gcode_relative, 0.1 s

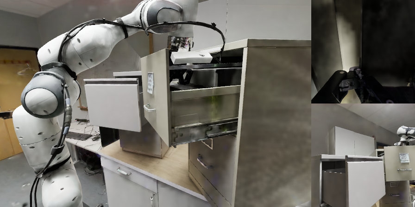R 369 -269 593, 19 25 -95, -76 65 2, 57. Camera -199 -550 689, 82 53 -22, 54 -84 -4

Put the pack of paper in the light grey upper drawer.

G91 G1 X4.5 Y1.9 Z19.8 A-1.9 B-1.5 C-0.3 S17.1
